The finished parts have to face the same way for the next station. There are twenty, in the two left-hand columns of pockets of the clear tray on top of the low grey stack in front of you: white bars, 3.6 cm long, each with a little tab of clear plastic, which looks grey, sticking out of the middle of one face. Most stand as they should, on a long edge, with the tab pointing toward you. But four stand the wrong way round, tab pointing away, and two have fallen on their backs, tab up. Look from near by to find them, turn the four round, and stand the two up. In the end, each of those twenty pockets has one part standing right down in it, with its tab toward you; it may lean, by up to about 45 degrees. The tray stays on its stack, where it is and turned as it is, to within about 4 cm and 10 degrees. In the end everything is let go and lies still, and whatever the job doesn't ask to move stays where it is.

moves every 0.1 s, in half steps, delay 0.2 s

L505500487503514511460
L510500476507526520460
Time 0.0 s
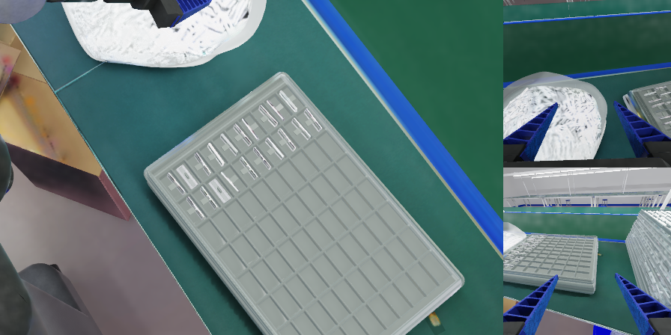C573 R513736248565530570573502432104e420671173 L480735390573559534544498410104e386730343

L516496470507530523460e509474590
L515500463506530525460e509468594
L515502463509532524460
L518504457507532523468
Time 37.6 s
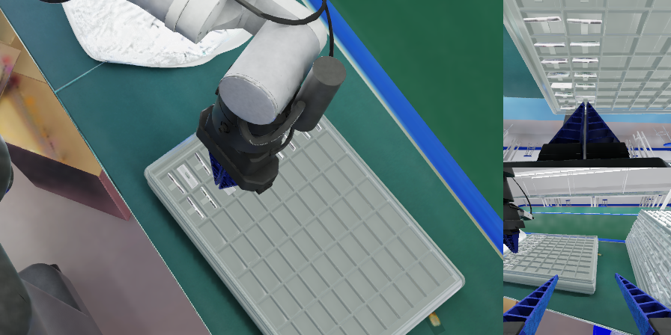C573 R513736248565530570573502432104e420671173 L488751319485598489563501422006e447669361

L491498495521504473496
L493498496524504472496
L493500496524506472496
L492502493522506471496
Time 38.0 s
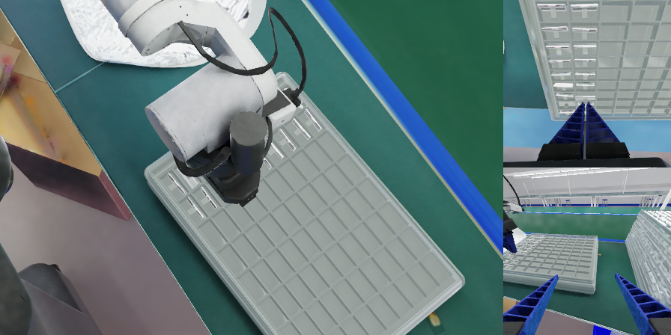C573 R513736248565530570573502432104e420671173 L488750319507600506563500422006e446663364

L492504493521504473496
L491504492523504474496
L493504496524502472496
L491506495523504474496
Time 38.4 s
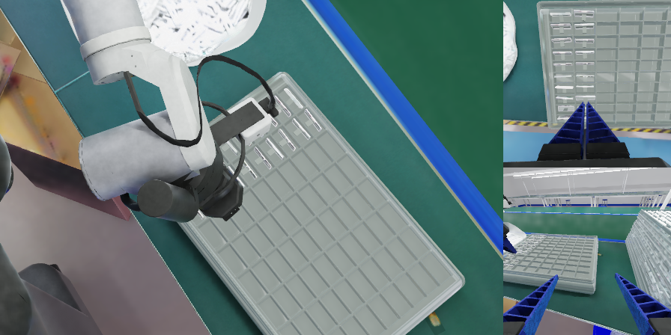C573 R513736248565530570573502432104e420671173 L489750319528593522563500422006e448661360

L492508498523504474496
L495510497517502480496
L493514496513502487496
L496510500510502492496
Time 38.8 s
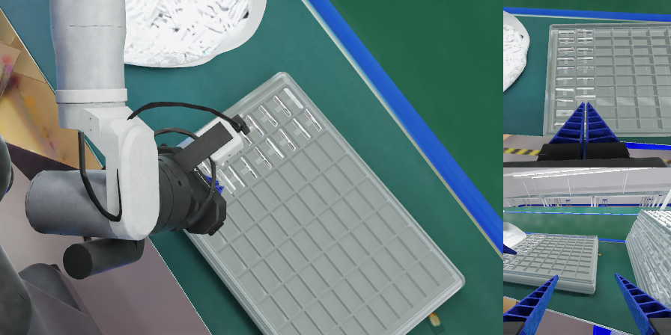C573 R513736248565530570573502432104e420671173 L488751318545582535562499422006e452662353

L495506497
hold
hold
hold
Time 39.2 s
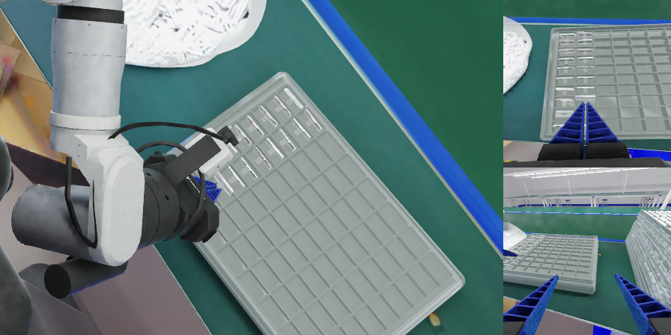C573 R513736248565530570573502432104e420671173 L488752318548579538561500421006e453664349

L498504499
L498506499
L500508500
L500508500
L500510500
L500514500
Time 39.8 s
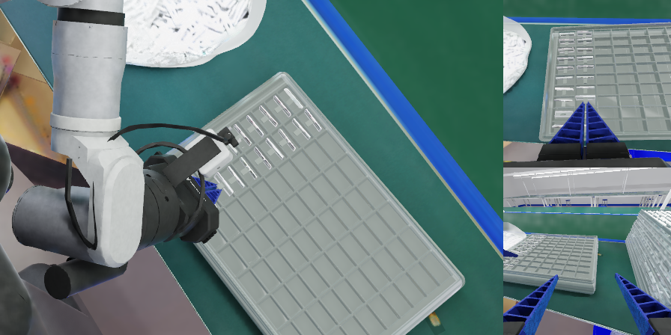C573 R513736248565530570573502432104e420671173 L488753318549579538561501421006e453665349

L500510500
L500504500
hold
hold
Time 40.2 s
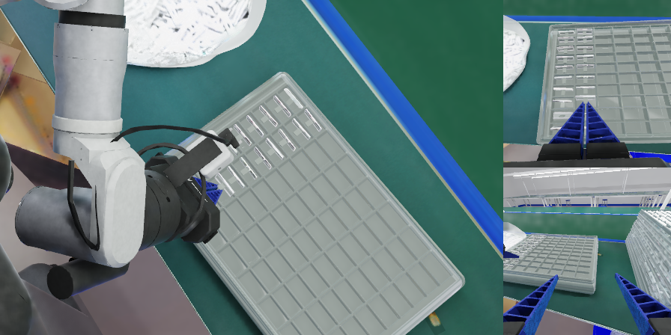C573 R513736248565530570573502432104e420671173 L488755319549579538561501421006e453665349

L498502499498500499514
L498502499498500499513
L498502499499502502509
hold
hold
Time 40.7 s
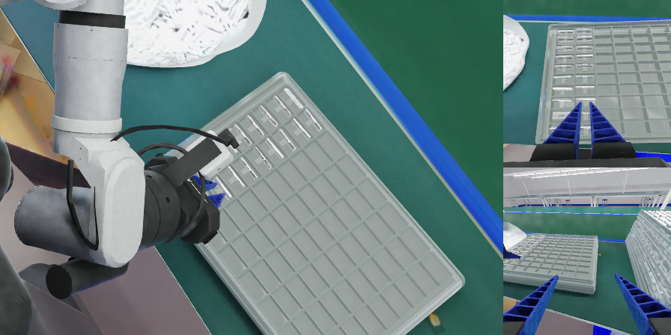C573 R513736248565530570573502432104e420671173 L488755318549579537561500421017e453665349

hold
L499484502496500507500
L497468501490500513500
L500472500483500518500
L496488500477500526500
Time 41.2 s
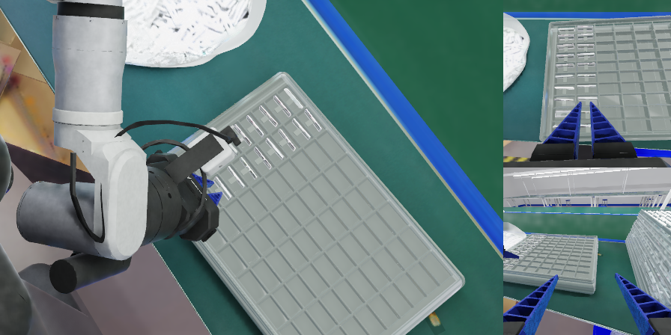C573 R513736248565530570573502432104e420671173 L487752319544582535561501421017e451663353

L495494504478498529500
L495494504476498528500
L494496506476498528500
L493496508476498528500
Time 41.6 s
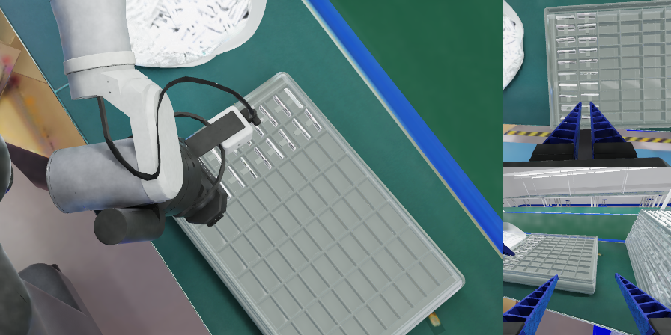C573 R513736248565530570573502432104e420671173 L485751319526594521560501420017e447660362

L492498505476498528500e481526528
L493500508476496528500e484530523
L490502508478496529500
L492500509478498529500
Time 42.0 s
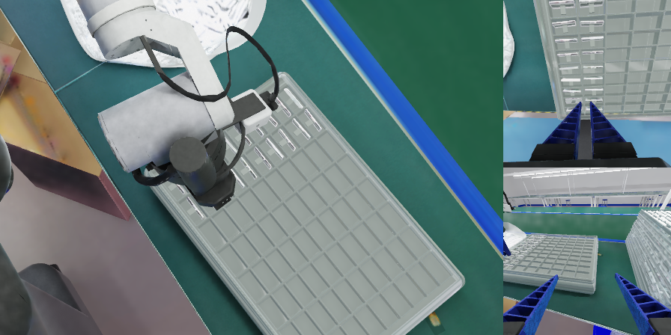C573 R513736248565530570573502432104e420671173 L482751320504600504560501420017e444663368

L492502509477498531500
L493504508478496529500
L491506507478496529500
L491506507477498531500
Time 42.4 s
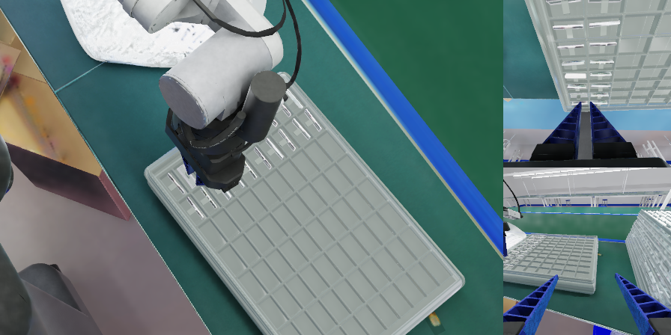C573 R513736248565530570573502432104e420671173 L480751322482598488560501420017e443669368

L494506506478496529500
L497506505478496529500
L497508505487496518500
L497512505497496505500
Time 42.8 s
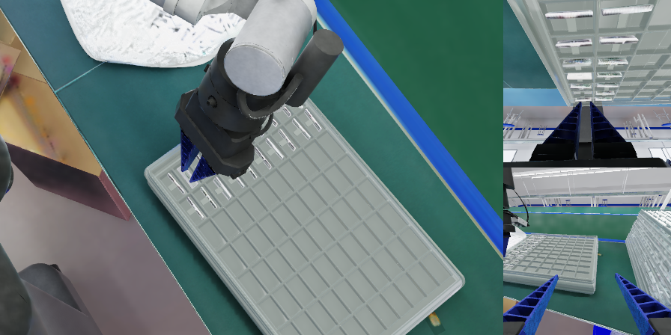C573 R513736248565530570573502432104e420671173 L477752323461588472559501419017e446674363

L493508503
L495504501
hold
hold
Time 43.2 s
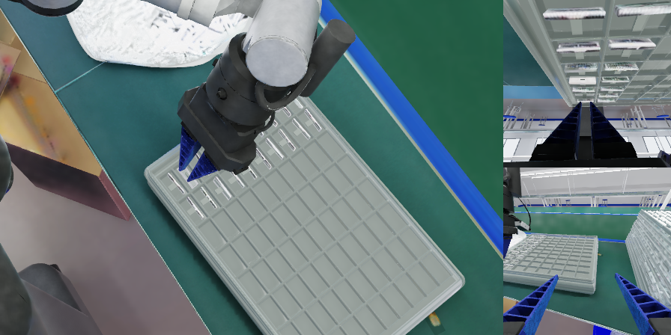C573 R513736248565530570573502432104e420671173 L476753323460586470560501420017e447677360

hold
hold
L502506501
L502512501
L500512500
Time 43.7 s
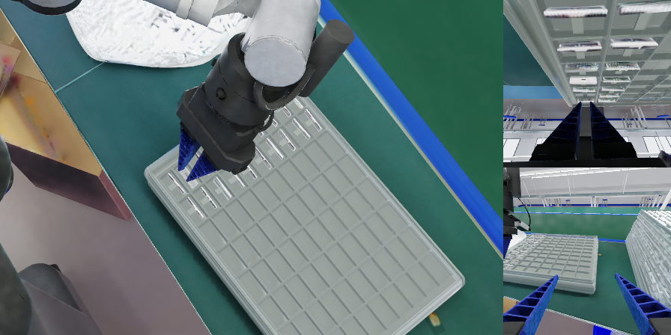C573 R513736248565530570573502432104e420671173 L476754323460587470560501420017e447677360

L500508500
L500504500
L501504498e502490501
Le502488501
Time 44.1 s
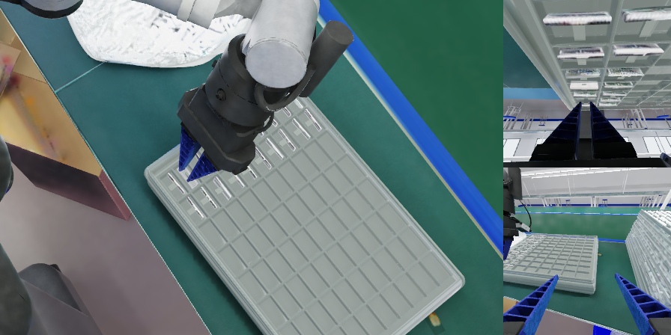C573 R513736248565530570573502432104e420671173 L476755323460587470560501420017e447677359

L502500504501500498483
L502498501501498498483
L500498500500500500495
hold
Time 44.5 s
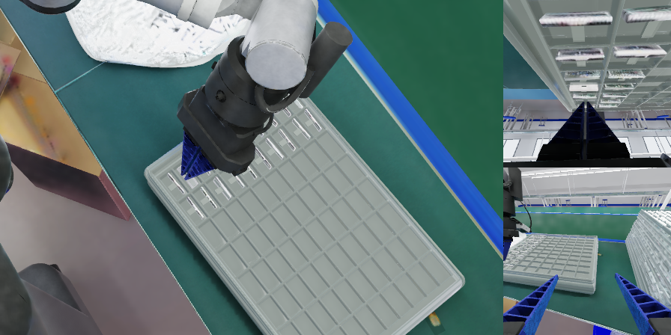C573 R513736248565530570573502432104e420671173 L476756323460587470561501421006e447677359

hold
hold
hold
hold
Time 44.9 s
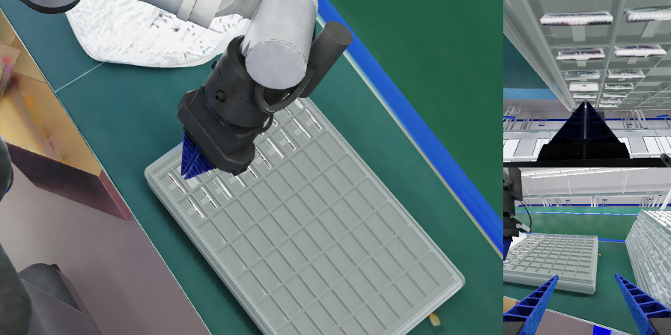C573 R513736248565530570573502432104e420671173 L476756323460587470560501420006e447676360

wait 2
L500492500
L500484500
L500480500502500497495
L500478500504500493495
L501484498513502482495
L501490498520502475495
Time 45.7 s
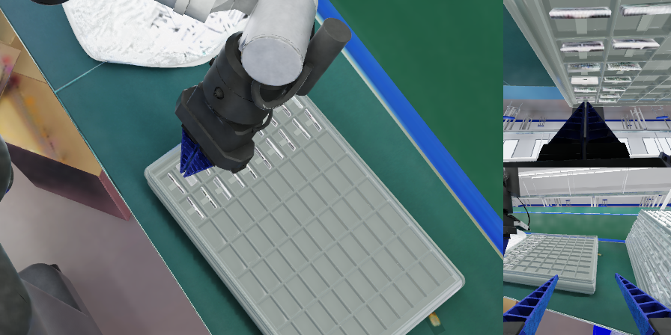C573 R513736248565530570573502432104e420671173 L476752323462588471561501421006e445673363

L495492497521504473495
L495496497522504471495
L493496496520504470495
L493496496519504472495
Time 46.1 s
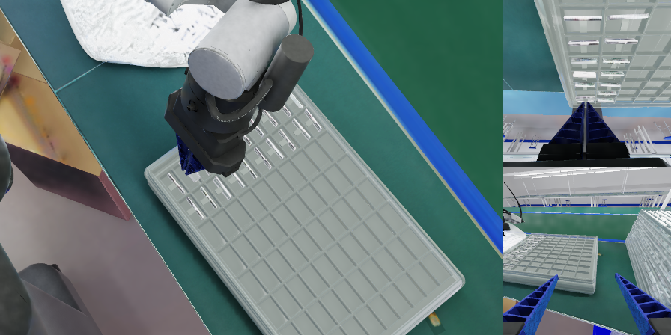C573 R513736248565530570573502432104e420671173 L477751324481597486562501422006e442666370

L494498499521504473495
L495500497524504472495
L493500496523504474495
L493502496521504473495
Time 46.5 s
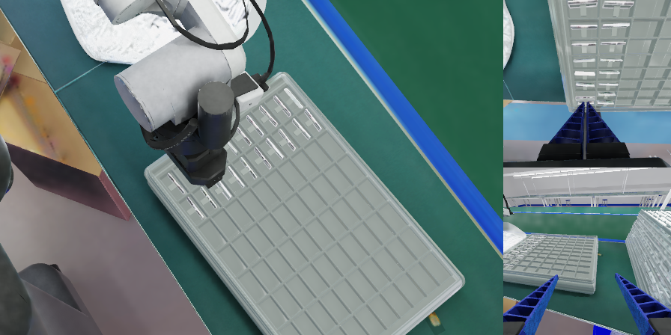C573 R513736248565530570573502432104e420671173 L477750324502600503562500422006e440659372

L495504497521504473495
L493504496523504474495
L495506497524504472495
L493506496524504472495
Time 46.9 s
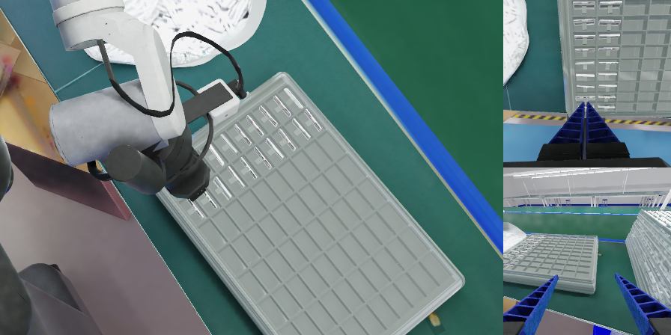C573 R513736248565530570573502432104e420671173 L477750324523596518562500422006e443656368

L492510498516502481495e520526470
L495512497510502487495e514530480
L496512500507500492495
L495508497
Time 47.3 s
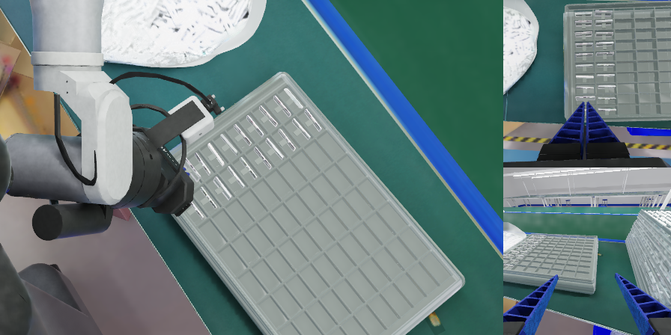C573 R513736248565530570573502432104e420671173 L477752324538587530562499422006e447658362

hold
hold
hold
L498504499
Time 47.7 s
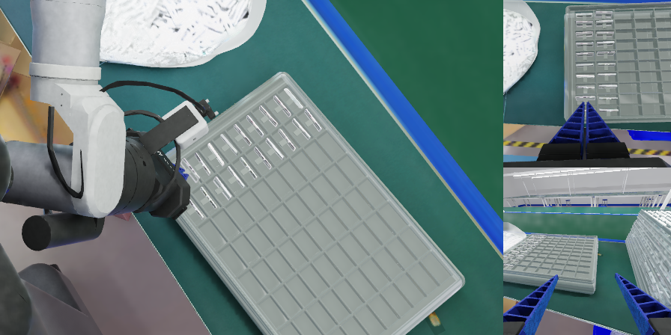C573 R513736248565530570573502432104e420671173 L476753323539587531561500421006e448660360

L498506499
L500506500
L502506501
L503510499
L503514499
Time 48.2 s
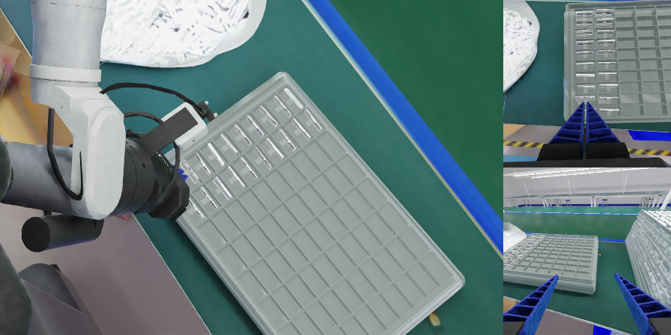C573 R513736248565530570573502432104e420671173 L476754323539587531561500421006e448661360

L502508501
Le497512505
Le497512505
hold
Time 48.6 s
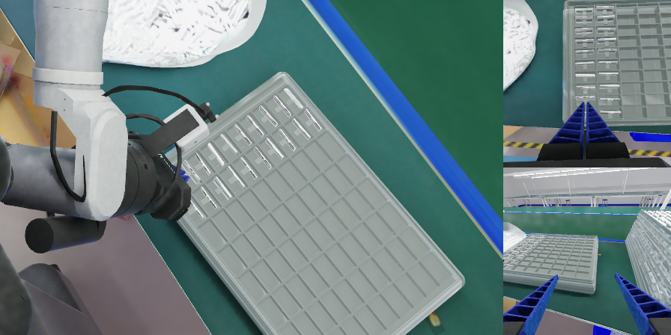C573 R513736248565530570573502432104e420671173 L477755323539587531561501421006e448662360

hold
hold
L502500501500500500514
L503500499500500500512
L501500498500500500509
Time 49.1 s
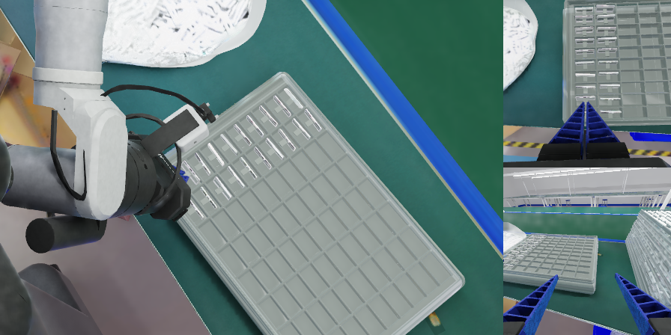C573 R513736248565530570573502432104e420671173 L476755324539587531561500421008e448663361

hold
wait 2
L498482499
L500462500
L502436497496500502540
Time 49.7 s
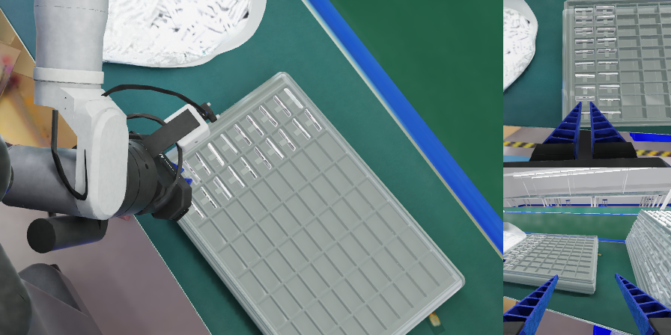C573 R513736248565530570573502432104e420671173 L476754323539587531561501421017e448661361

L498420492494500506540
L498414487493502508540
L499416486493502508540
L501432487491500507540
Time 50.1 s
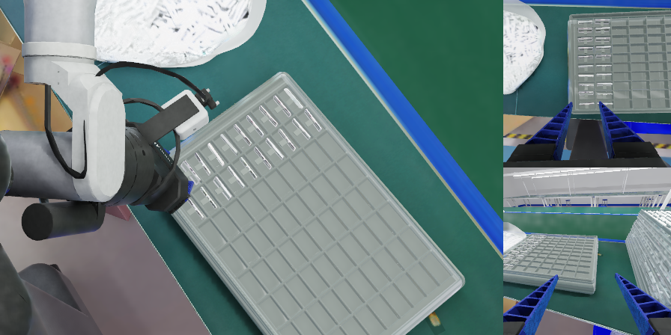C573 R513736248565530570573502432104e420671173 L475740322534590528561501421062e446654364

L500448488491500507526
L501472494495498504510
L505490499
hold
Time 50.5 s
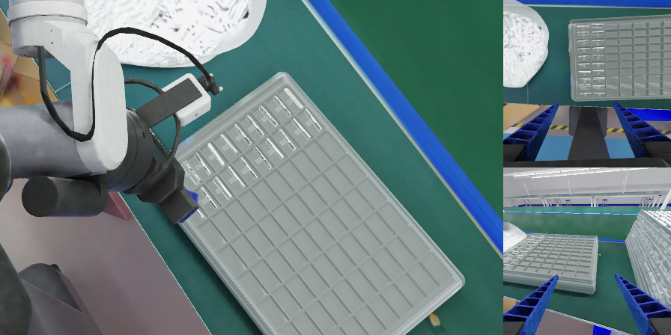C573 R513736248565530570573502432104e420671173 L475730320529593523561500421103e443647366

hold
hold
hold
hold
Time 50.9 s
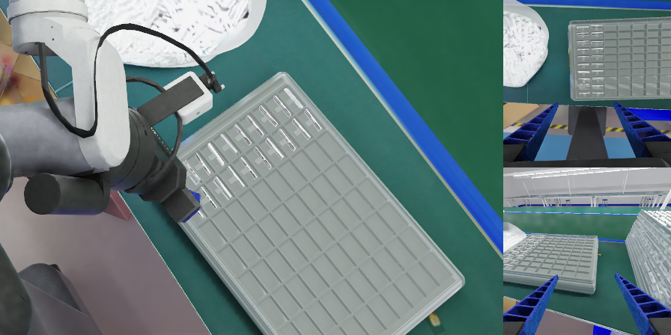C573 R513736248565530570573502432104e420671173 L475729320529593523561500421103e443647366

hold
hold
hold
hold
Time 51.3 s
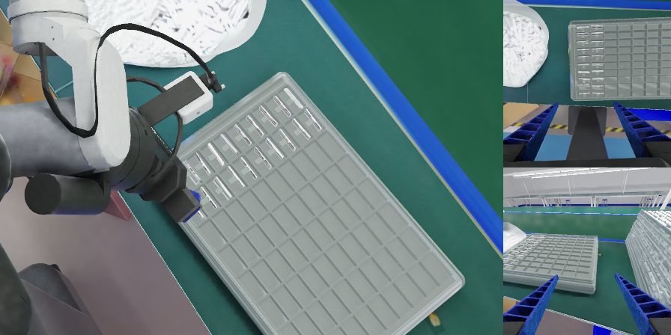C573 R513736248565530570573502432104e420671173 L475729320529593523561500421103e443647366

hold
hold
hold
hold
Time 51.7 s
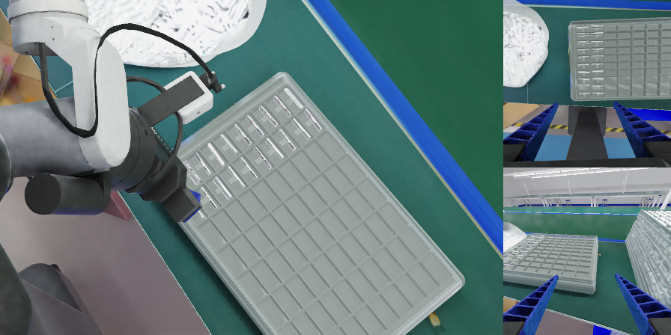C573 R513736248565530570573502432104e420671173 L475729320529593523561500421103e443647366

done
